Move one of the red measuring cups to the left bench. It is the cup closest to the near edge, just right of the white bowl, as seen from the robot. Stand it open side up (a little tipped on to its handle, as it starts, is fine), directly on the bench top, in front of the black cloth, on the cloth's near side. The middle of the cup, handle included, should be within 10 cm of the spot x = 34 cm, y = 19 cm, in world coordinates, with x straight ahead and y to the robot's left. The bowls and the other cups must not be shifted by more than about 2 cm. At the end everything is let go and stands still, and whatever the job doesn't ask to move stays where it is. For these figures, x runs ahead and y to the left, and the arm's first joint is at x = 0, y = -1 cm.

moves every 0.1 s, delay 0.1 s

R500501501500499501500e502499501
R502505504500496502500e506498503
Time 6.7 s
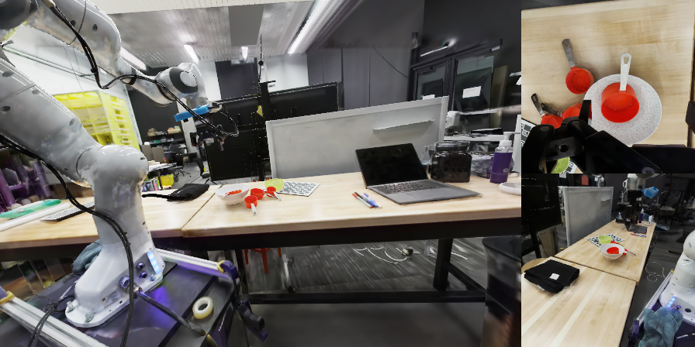C513 R448517443511599496402511518088e389433339

R504510508501491504500e514496507
R507518514502486507500e522494512
R512525519503482509500e530492518
R515533523504478510500e536490524
R518539525504475511500e540490531
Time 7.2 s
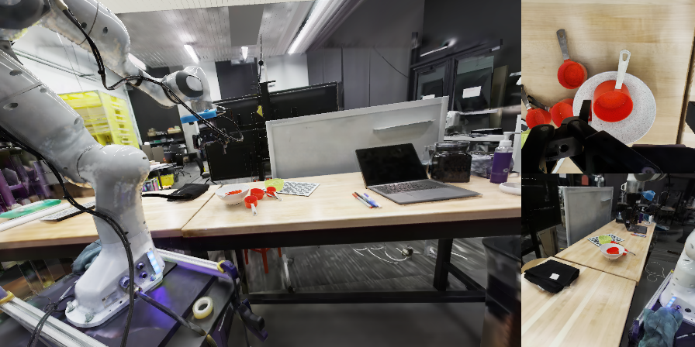C513 R450523446504600499400504503088e395431342

R521543525504473510500e541491537
R525547523504473509500e539492542
R529548521503473507500e536493547
R534548518503473504500e532495551
R539546515502473501500e527497553
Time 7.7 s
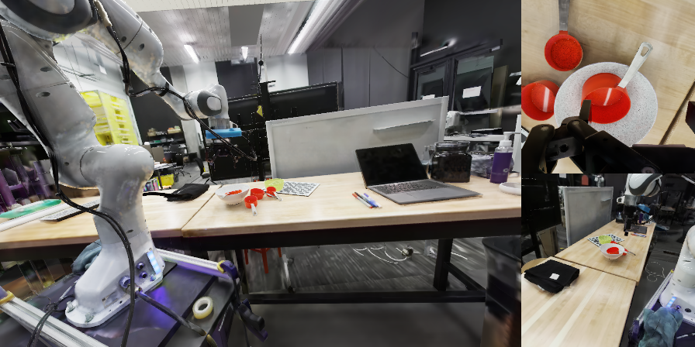C513 R458541451493600502405494469088e407429353

R542544510502474499500e522498553
R544539506501475497500e517500551
R544534503500477495500e511501548
R543527501500480494500e507502544
R539520501500483494500e503502539
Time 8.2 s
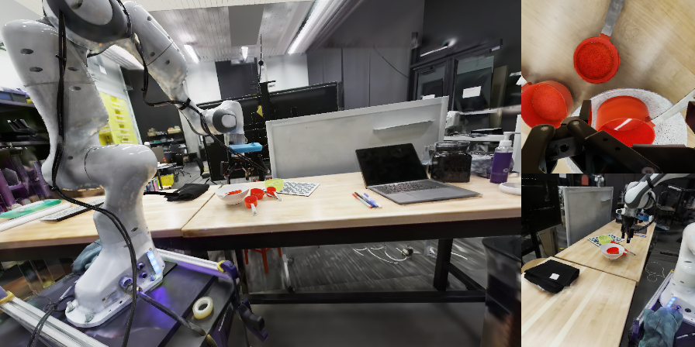C513 R471557450495600501418496442088e414429367

R533514502500486494500e501502532
R526508503500490495500e500502525
R517503505500494497500e500501517
R511500506501496498500
R508498507
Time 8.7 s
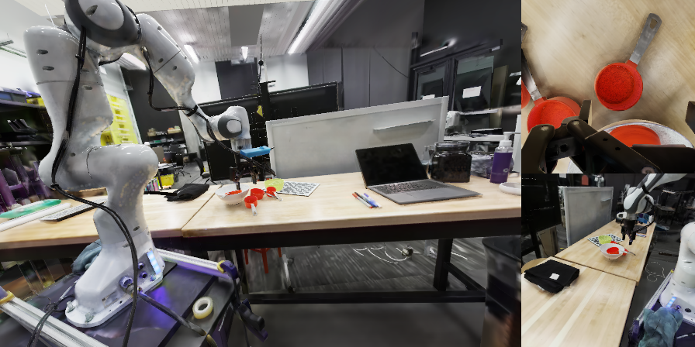C513 R478561448499600499425499433088e415429374

R507498507
R507498506
R507498506
R506498505
R504499503
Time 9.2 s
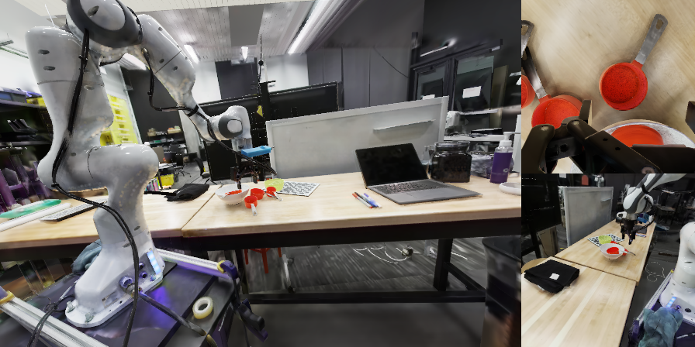C513 R480560449500600500427500432088e415429375

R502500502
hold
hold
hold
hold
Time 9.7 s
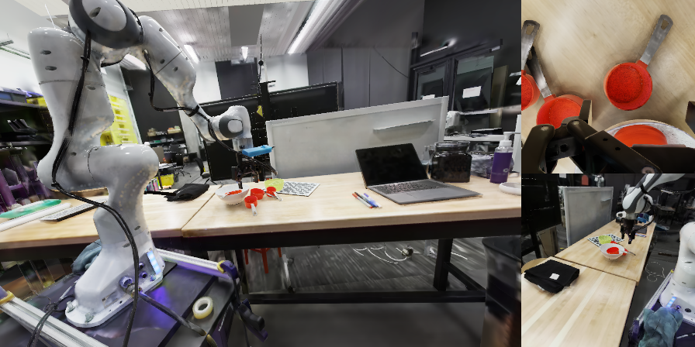C513 R480560450500600500427500432088e415429377

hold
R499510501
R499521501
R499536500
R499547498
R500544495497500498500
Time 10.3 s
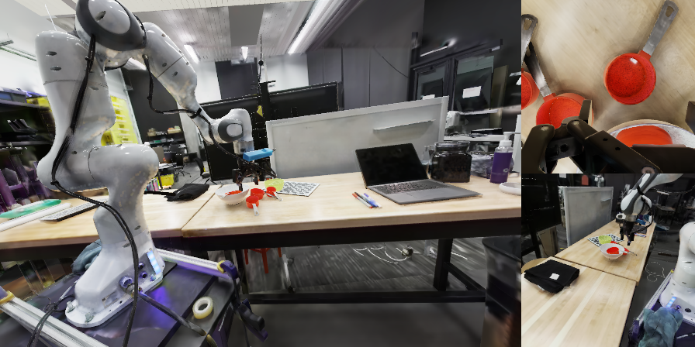C513 R480566452498600504426501432088e413430384

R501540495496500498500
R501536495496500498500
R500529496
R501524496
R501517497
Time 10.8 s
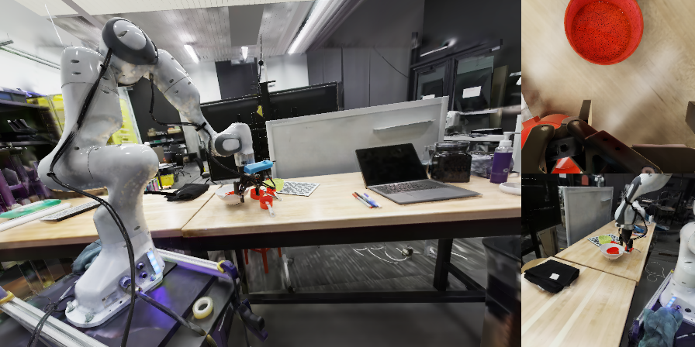C513 R480579451501600500426500433088e410434399

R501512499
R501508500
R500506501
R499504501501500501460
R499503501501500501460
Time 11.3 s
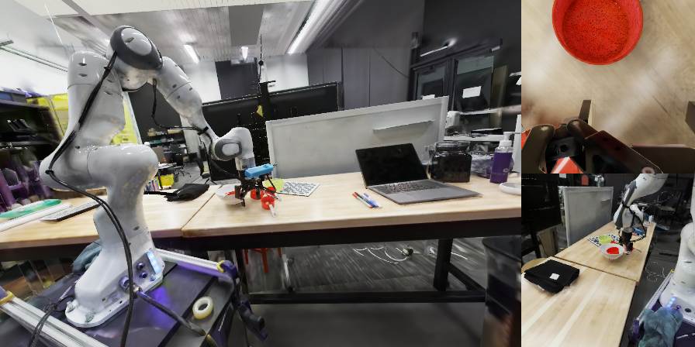C513 R480582450501600499426500433087e410436403

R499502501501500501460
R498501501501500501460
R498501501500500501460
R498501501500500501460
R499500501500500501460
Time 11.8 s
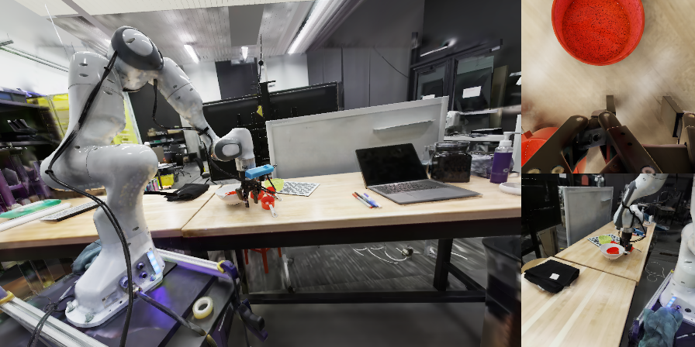C513 R480582450501600500426500432039e410436404

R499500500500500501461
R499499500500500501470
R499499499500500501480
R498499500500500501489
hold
